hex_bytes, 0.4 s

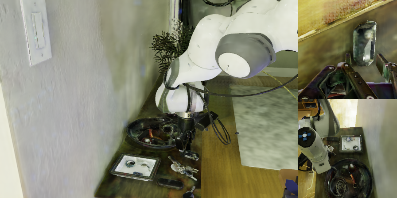R 149 607 987, 0 100 0, -57 0 -83, 45. Camera 622, 0 36 93, 100 0 0

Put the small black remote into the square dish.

7FE8007FC8008008007AD
